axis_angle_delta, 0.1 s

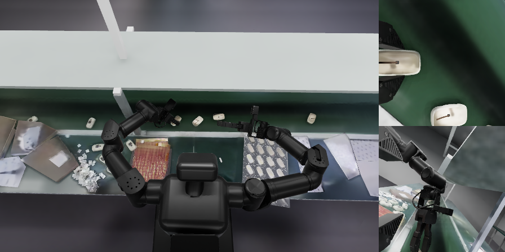R 417 -126 268, 14 99 2, 50 -5 -86, 85. L 560 133 25, 31 -28 -91, -67 -74 0, 44. Camera -163 8 1363, 45 2 -89, 2 -100 -1

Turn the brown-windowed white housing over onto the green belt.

right position: 0.0 0.0 0.0; gripper: 8.5
left position: 0.1 0.0 -0.4; gripper: 6.2
